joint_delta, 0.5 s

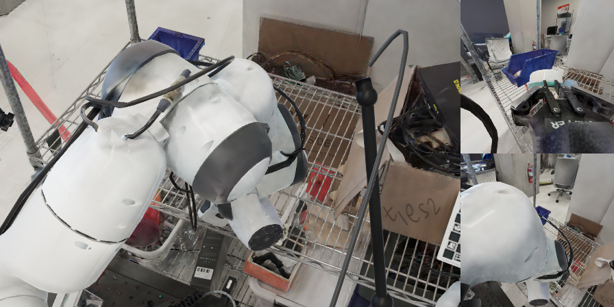R joints -32 44 21 -122 110 123 10, 628 81 120, 65 72 -23, 74 -67 1, 24. Camera -176 -396 1079, 61 32 -73, 45 -89 -1

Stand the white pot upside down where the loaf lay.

R515507461490466592515476
